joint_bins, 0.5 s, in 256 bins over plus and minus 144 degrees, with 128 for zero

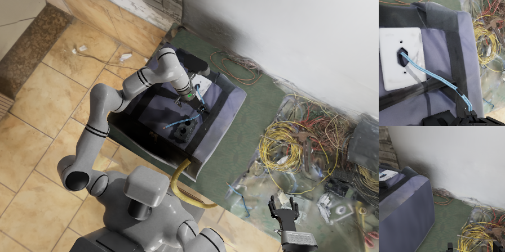R joints -25 80 -21 -102 -70 -103 141, 239 -413 478, 75 33 -57, 40 -92 -1, 62. L joints -100 -82 115 36 83 100 -210, 400 -6 463, -2 -34 -94, -19 -92 33, 3. Camera 124 -112 1520, 19 11 -98, 46 -89 -1

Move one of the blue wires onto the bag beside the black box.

128 128 128 128 128 128 128 255 126 122 132 128 132 125 125 0
